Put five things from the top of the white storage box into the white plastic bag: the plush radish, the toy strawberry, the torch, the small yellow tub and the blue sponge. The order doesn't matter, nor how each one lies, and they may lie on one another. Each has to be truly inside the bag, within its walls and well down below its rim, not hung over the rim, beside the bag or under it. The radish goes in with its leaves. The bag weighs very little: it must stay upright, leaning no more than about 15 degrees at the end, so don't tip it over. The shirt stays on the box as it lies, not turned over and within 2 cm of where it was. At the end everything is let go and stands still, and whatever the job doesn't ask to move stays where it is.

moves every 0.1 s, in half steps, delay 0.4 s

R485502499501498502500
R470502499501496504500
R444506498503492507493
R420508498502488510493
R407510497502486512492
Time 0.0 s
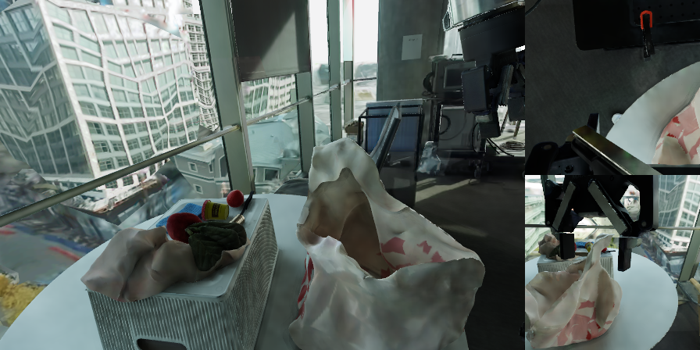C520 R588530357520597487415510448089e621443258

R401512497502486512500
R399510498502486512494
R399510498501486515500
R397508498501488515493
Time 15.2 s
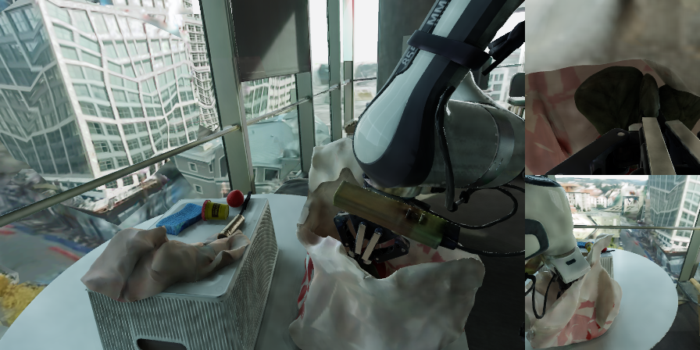C520 R530587359474596512419472552007e593443292

R501502502
hold
R502496499
R501496497
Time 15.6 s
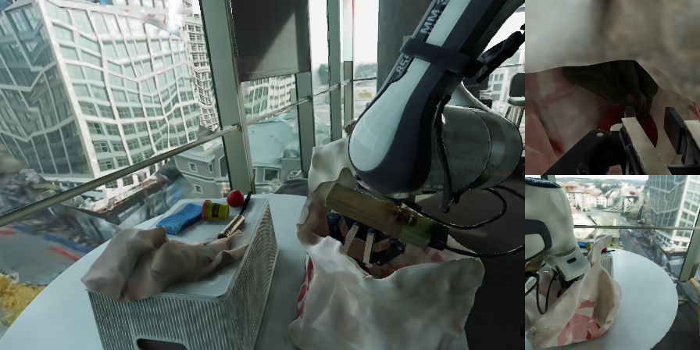C520 R528588361475596512419472552032e592443294

R501496497
R501496497
R501496497
R501496497
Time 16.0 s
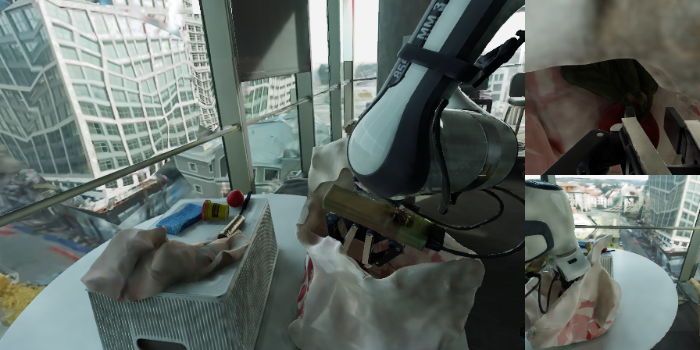C520 R528588361475596512420473553032e591443295

R501496497
R501496497
R501496497
R501496497
R503496497
R503498497
R503500497
R505500496
R503502497
R503500497
hold
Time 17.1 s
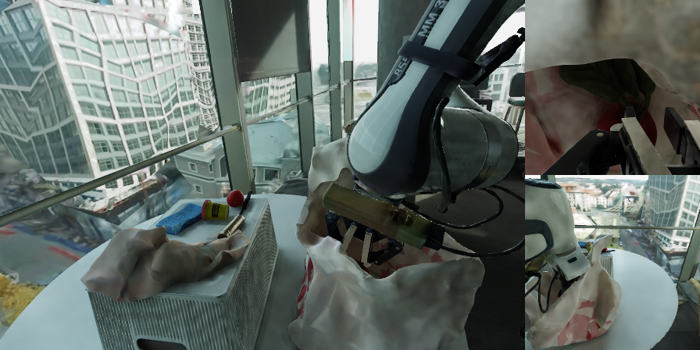C520 R528588361475596513420472553032e591443294

hold
hold
hold
hold
R504486499
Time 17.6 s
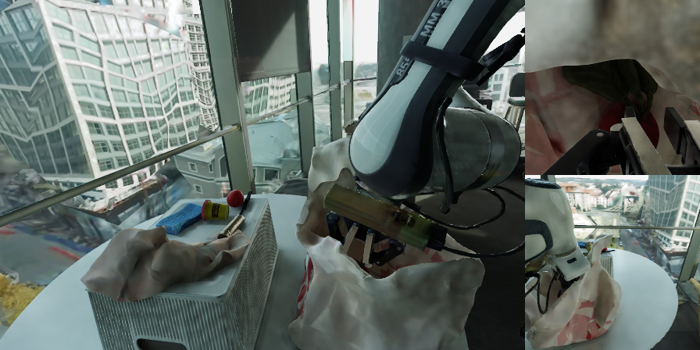C520 R528588361475596513420472553032e592443294

R507472495
R508446493499504498500
R509424490500510494500
R507406491501514491500
R505398492502518489500
R496396495500516487500
R485398499499516485500
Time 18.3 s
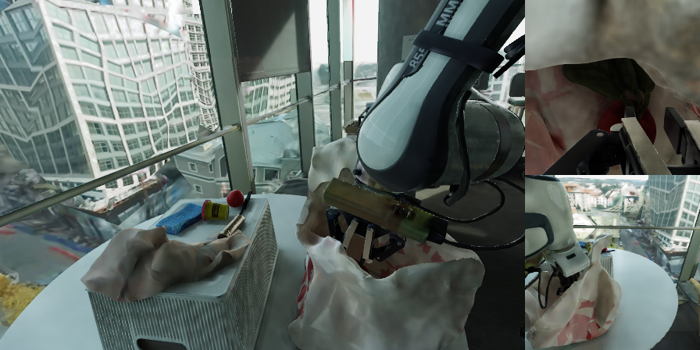C520 R528583360477597512420474553032e596442290

R468402512496512484500
R457410521494510483500
R439424530489506483505
R426438536487502483505
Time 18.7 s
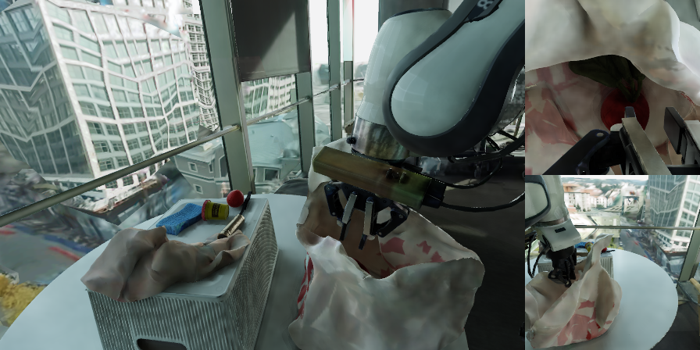C520 R529569359484598514423479560032e604440280

R410456545484498485506
R399474551480494486500
R391492556476492488505
R386502560474490488500
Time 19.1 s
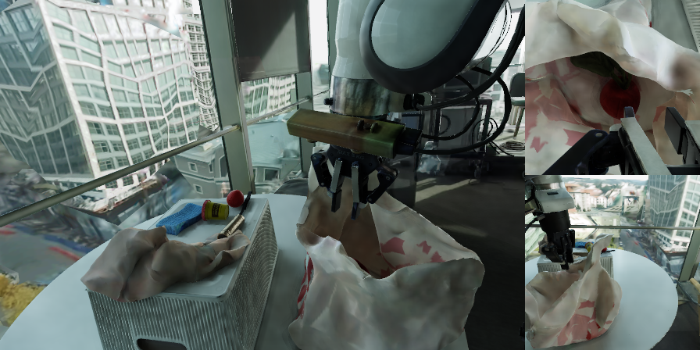C520 R524555360493599512424487564037e605440277

R380510562472486489505
R378512561471484492500
R376516562471482496500
R377518564468480499500
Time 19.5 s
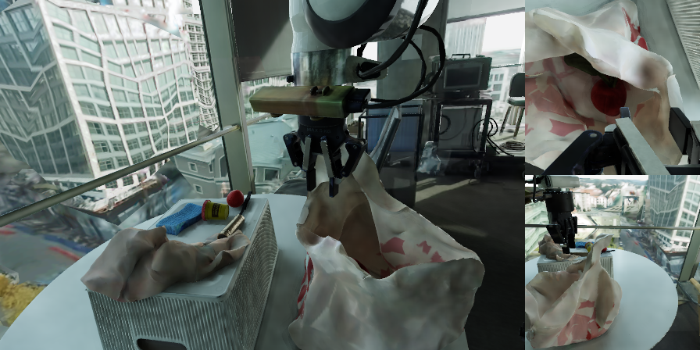C520 R515548365499600504422497563042e598441286

R377520564466478506505
R377520564463478510505
R374524563460478519506
R378524561460478526500
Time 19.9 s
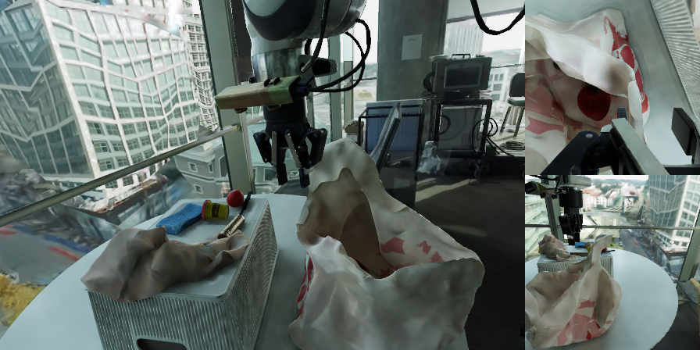C520 R503547373505600494420508559045e587447301

R398524547467482525500
R410522545469484531500
R418520537470484535500
R423516533471484537500
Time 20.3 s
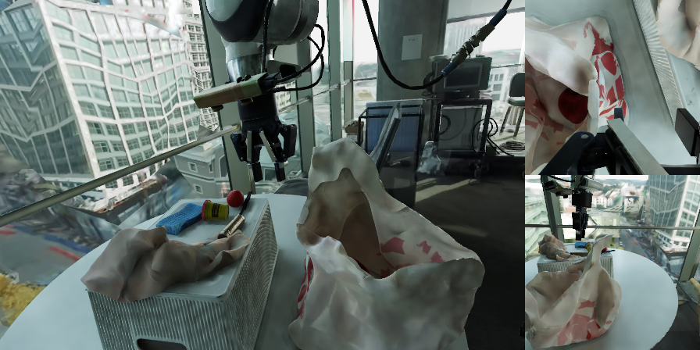C520 R491548383503598480415513551052e576457315

R436512524476488533500
R442514522477488534500
R444512517480490537500
R448512515481490539500
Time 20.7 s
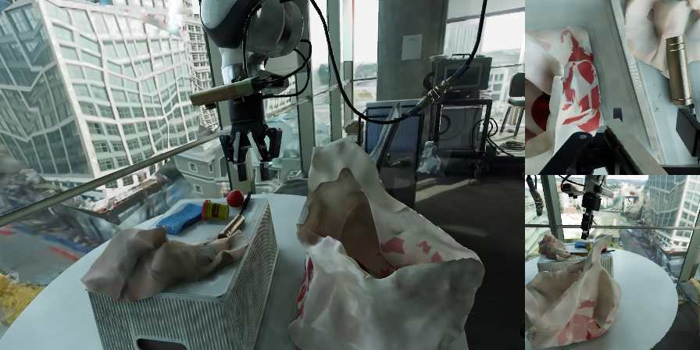C520 R485550388496596472412510546052e573464323

R453512516483490539500
R454512520486492542500
R453514522487494545500
R453514522488494547500
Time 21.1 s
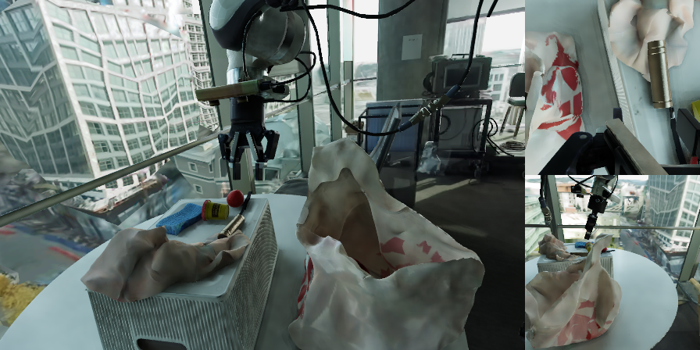C520 R482550391487593466409503542052e573468328

R459516516490496540500
R463514510492496531500
R465512503494498524500
R463508499496498519500
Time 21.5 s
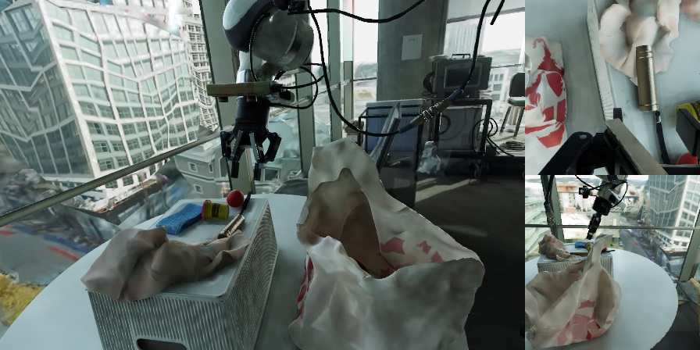C520 R481550394475589461408492539052e575469331

R463508499496500517500
R466508500496500517500
R475510501496500512500
R486510503497500510500
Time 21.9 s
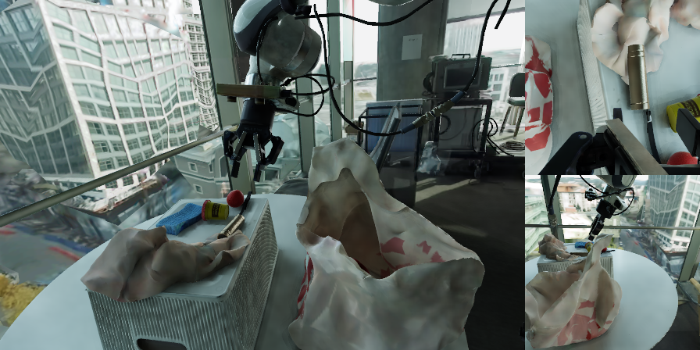C520 R480551395470586459409486538052e577470333

R493506505
hold
R500496500
R499494498
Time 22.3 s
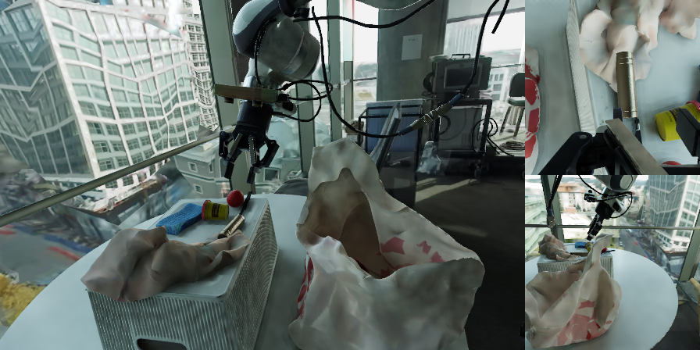C520 R476552395465584458409482538052e577471334

R499496498
R500496500
R502496499
R503496501
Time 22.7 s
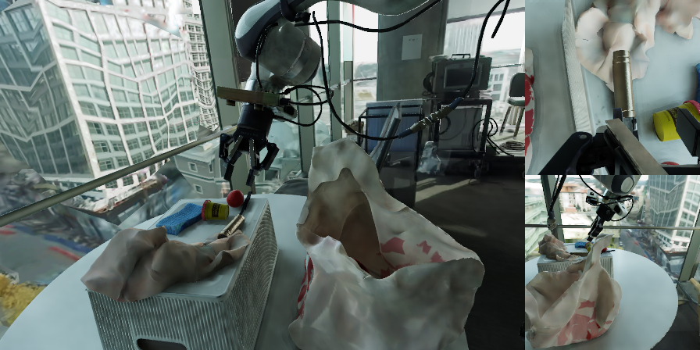C520 R476553395464583458410481539052e577472334

R503496501
hold
hold
hold
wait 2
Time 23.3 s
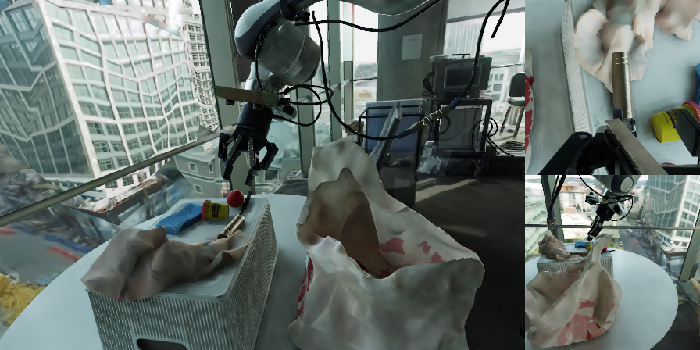C520 R476552395464583458410480539052e577472334

hold
hold
R500514494
R498526488501498497500
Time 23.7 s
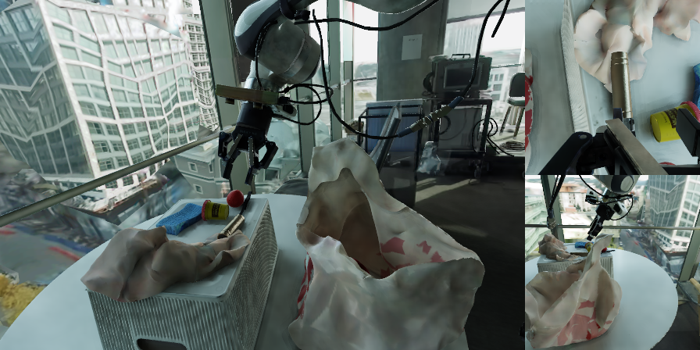C520 R476552395464583458410480538052e577471334

R495548481500496496500
R490566474501494497500
R488578475503494497500
R488580479504492499500
R490572485504492499500
R493562492504494500500
R494552496504494500500
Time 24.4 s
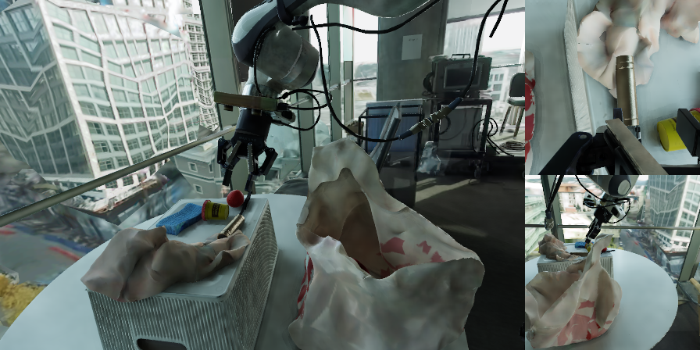C520 R475557392466583457409482538052e576472334

R497544499504496500500
R497540499
R496534501
R496534500
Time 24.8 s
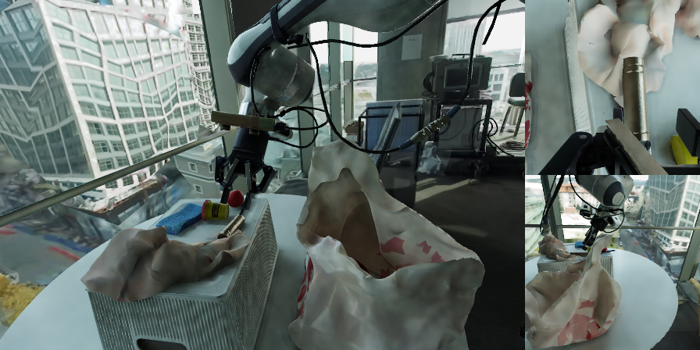C520 R473566389467583456408482536052e574473334

R496534500
R496536500
R496532500
R496526501
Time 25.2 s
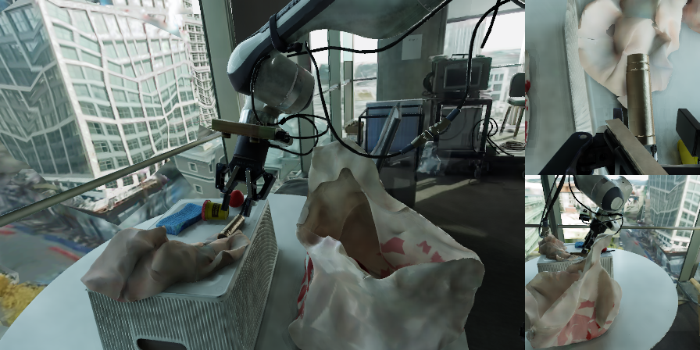C520 R473568388467583456408483536052e574474335

R497522503
R497518503
R498518505
R499516503
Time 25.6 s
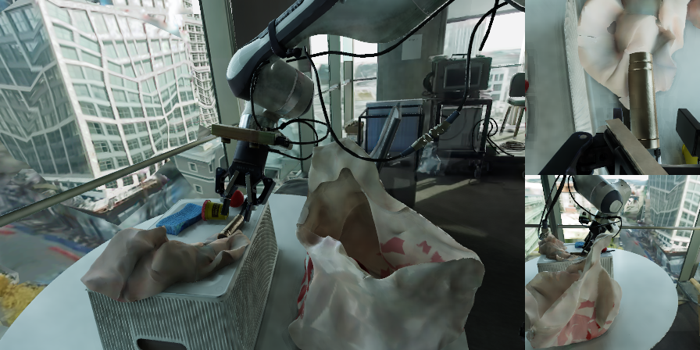C520 R473571387467584456408483536052e573475335

R499512503
R501506502502498499460
R501502502502498499460
R501500502502500499460
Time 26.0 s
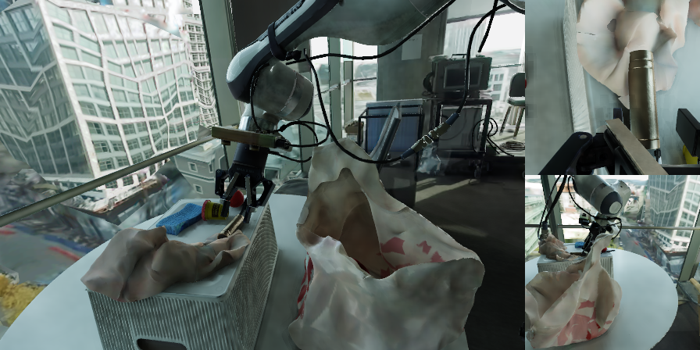C520 R472572388467584457408482535052e573475335

R498500501500500500461
R498498501500500500471
R500498500500500500475
R500498500500500500475
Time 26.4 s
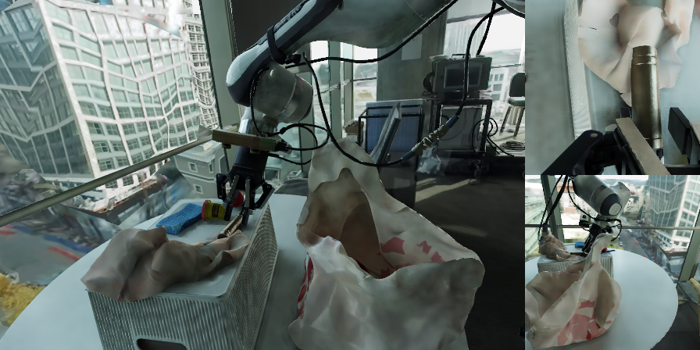C520 R473573388467584457408482534029e573475335

R500498500500500500475
hold
hold
hold
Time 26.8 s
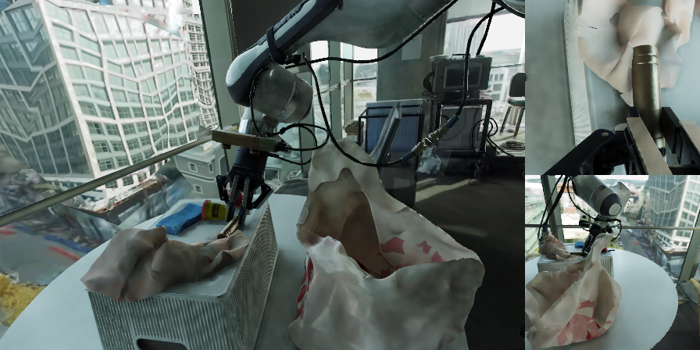C520 R472573388467584457408482534025e573475335

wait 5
R500482500
R500468500
R500440500
R501418497
R507400489496504489490
R511390483495508481490
R517390477497512469490
R521394475499514464490
R524398474500516460490
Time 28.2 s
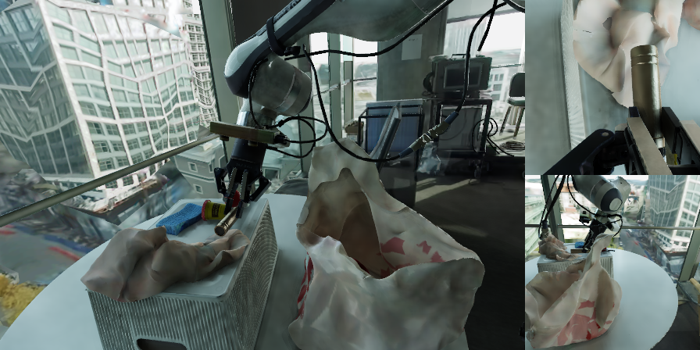C520 R472566389467585458408480533025e573474334

R526402473502518459490
R531406473503520458490
R535408474505520457490
R543412471507522457490
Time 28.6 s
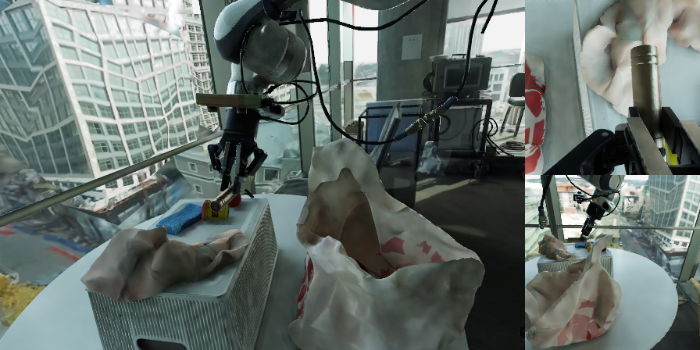C520 R473551386478589460408494538025e572470330

R548414469507524457490
R557422464510526458490
R566430460512528457490
R577444456516528458490
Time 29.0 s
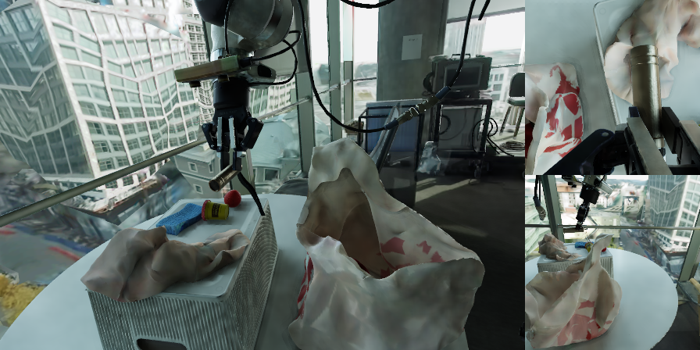C520 R477537382493593464412511546025e570467325

R586456450516528458490
R595476447517526459490
R602492442517526459490
R608508442517526461490
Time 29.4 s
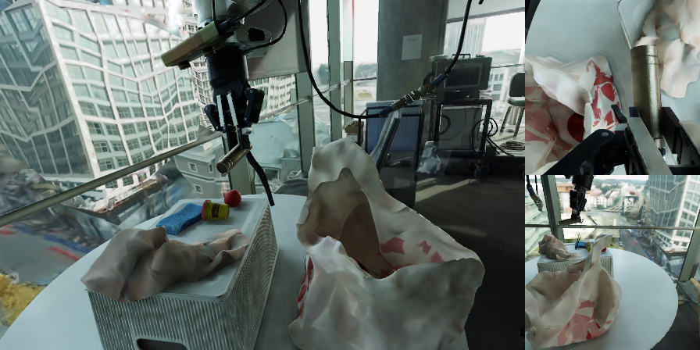C520 R484527378508595470422525557025e569464320

R610518439518524463490
R610526439518522468490
R607532443518522470490
R602540447522520473490
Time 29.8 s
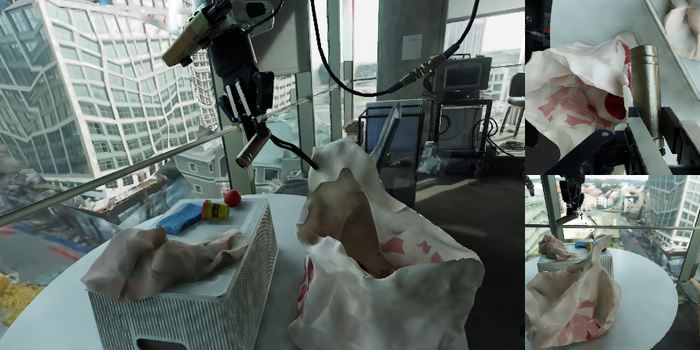C520 R495525373523595478435532569025e571458313

R599546450522518474490
R594554449523518476490
R590558451524516478490
R585564453523516481490
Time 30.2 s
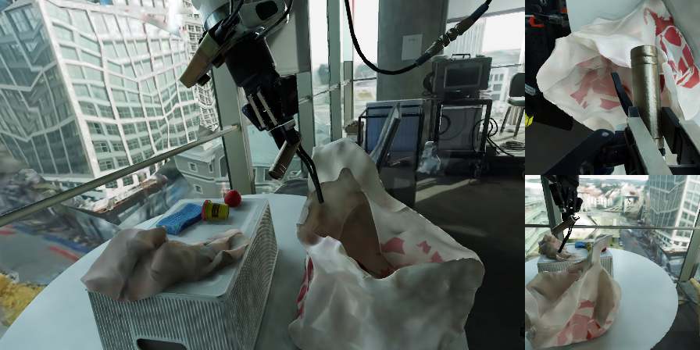C520 R508529366537591483448536578025e576452306

R580568457521514481490
R572572460520514486490
R566578465518514487490
R559582469516512492490
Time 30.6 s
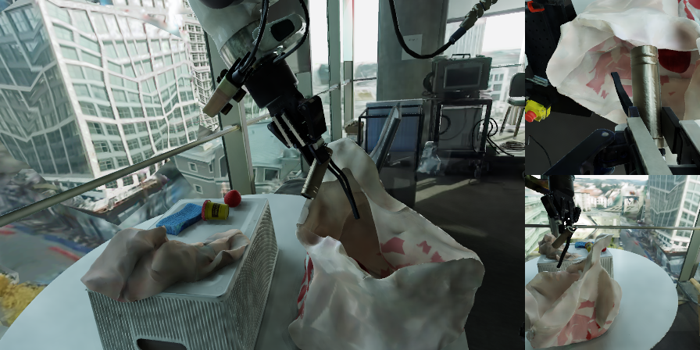C520 R519537361547587489459532585025e580448301

R552584474515510494490
R546586480510508498490
R539588485507508502490
R533590492500506506490
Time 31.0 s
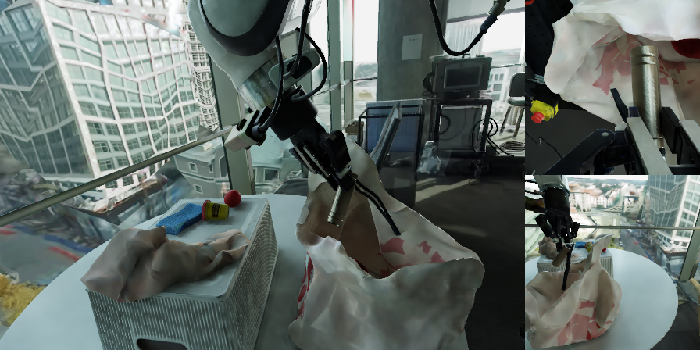C520 R527548357554584493467528590025e582447299

R529592498497504510490
R523596500492504512490
R520600501487504516490
R514598497483502517490
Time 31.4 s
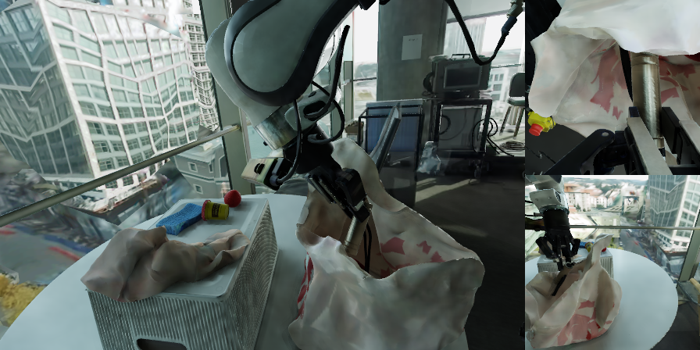C520 R532561356553584495470524592025e582447299

R510590492479500519490
R507574489480500516490
R503560484480500516490
R500550483482500515490
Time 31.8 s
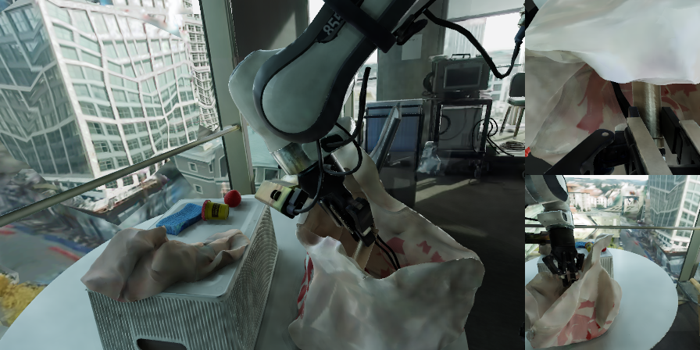C520 R535576358548588492469525592025e581448302

R499542481483500513490
R499536481485500512490
R500530483486500509490
R500528483488500509490
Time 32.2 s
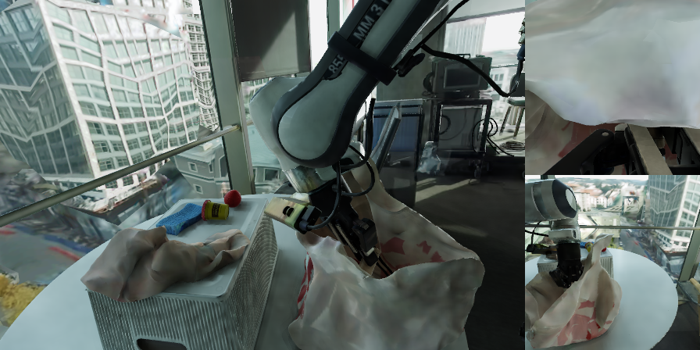C520 R536584358543589488467528590025e580450306

R500526483488500509490
R499526481489502511490
R501526480487502511490
R502520482488502509490
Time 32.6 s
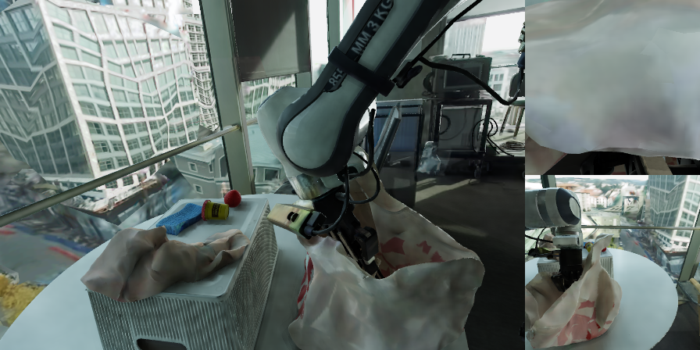C520 R536588358541590485465530589025e579451307

R503514484489502506490
R501510485491502505490
R498508484493502505490
R498508484493502505516
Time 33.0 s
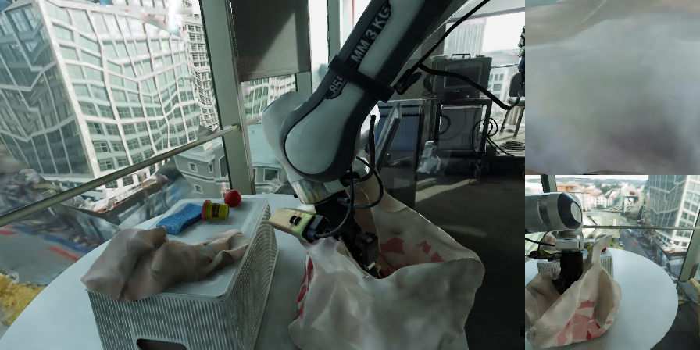C520 R536591358538591484464531588025e579452308

R498508484493502505516
R500506487493502505516
R501506491497502503509
R500504496
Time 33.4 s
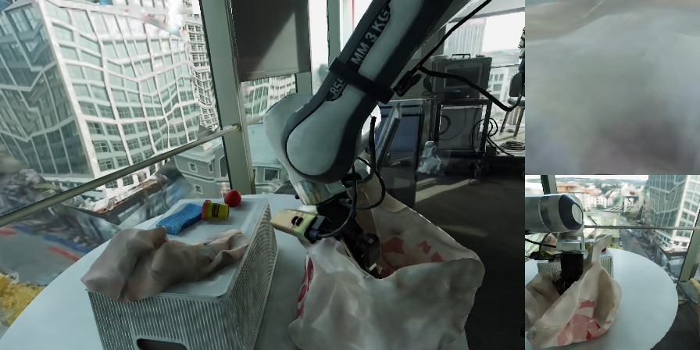C520 R536591357538591482464532587028e579452309

R499502496
R499500496
R497498497
hold
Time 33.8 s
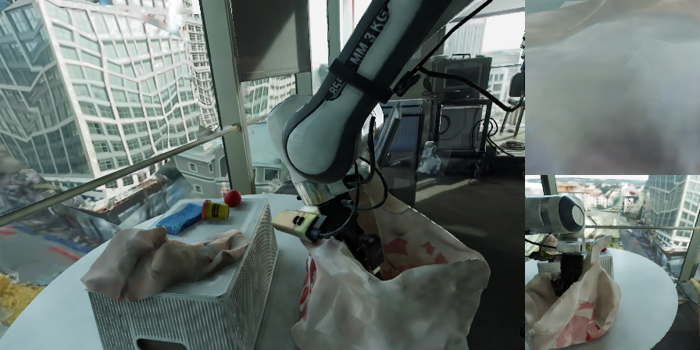C520 R536592356536591480464533587041e579452309

hold
hold
hold
hold
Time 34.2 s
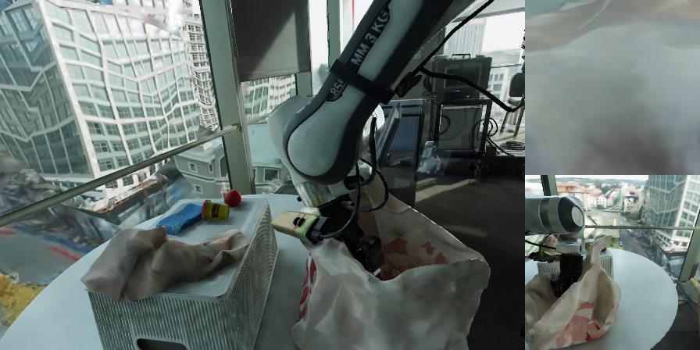C520 R536592356536591480464533587041e579452309

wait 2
R495484504
R491470505
R497444499505498502500
R505422490510496505500
R517404477513494506500
R527394464517490506500
R526390460520488507500
R520390463522486507500
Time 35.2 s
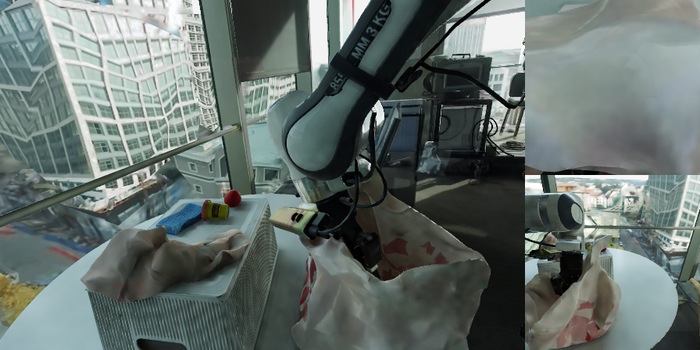C520 R534589357534592482463530588041e582450306

R503394475522484509500
R491400486520484507500
R476412505518484508500
R465422520515486505500
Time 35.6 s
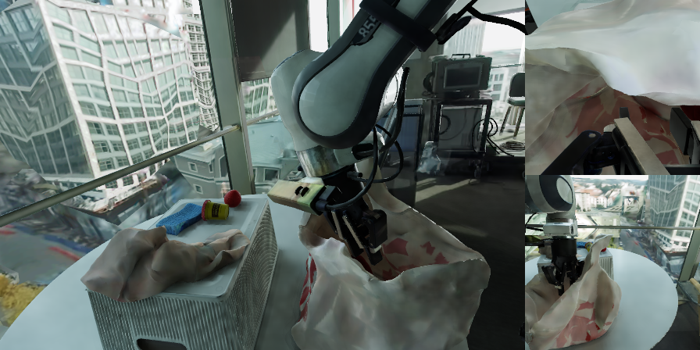C520 R534575353529595491458521588041e590444295

R456438536510486505505
R444446549508486503505
R437456560505488502507
R431466567503490503500
